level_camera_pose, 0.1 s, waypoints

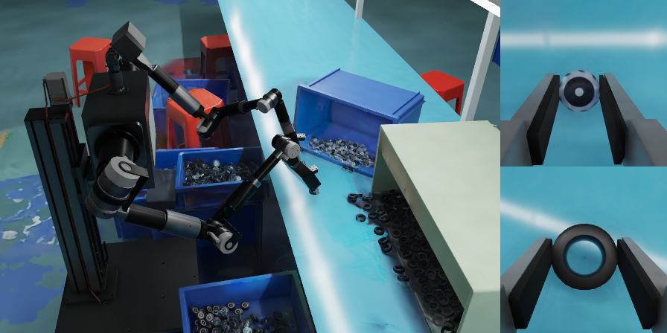R 233 1125 1500, 48 84 25, 46 0 -89, 34. L 188 1110 1698, 33 94 6, 14 1 -99, 21. Camera 1172, 0 56 83, 100 0 0
R558781625548584525546500411034 L547777674533594506514501401021

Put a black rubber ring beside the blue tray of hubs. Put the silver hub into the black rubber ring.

R555785628547584525547500412016 L545776673533594505513500401009
